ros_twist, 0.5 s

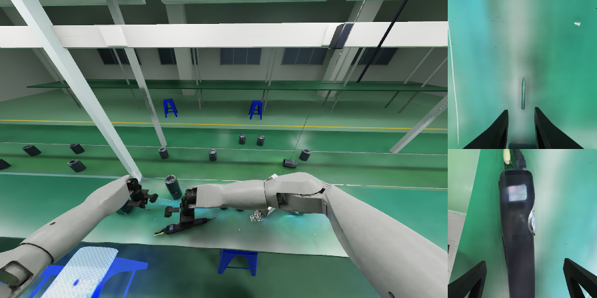R 452 270 79, -8 35 -93, 98 22 0, 74. L 546 542 51, -1 1 -100, -100 5 1, 25. Base. Camera 156 58 789, 79 0 -62, 0 -100 0

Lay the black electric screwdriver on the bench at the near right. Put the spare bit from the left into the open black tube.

right_twist: {linear: {x: -0.002, y: 0.000, z: -0.003}, angular: {x: 0.00, y: 0.00, z: 0.01}}
right_gripper: {position: 0.074}
left_twist: {linear: {x: -0.001, y: 0.006, z: -0.002}, angular: {x: 0.00, y: -0.01, z: -0.01}}
left_gripper: {position: 0.025}
cmd_vel: {linear: {x: 0.000, y: 0.000}, angular: {z: 0.000}}
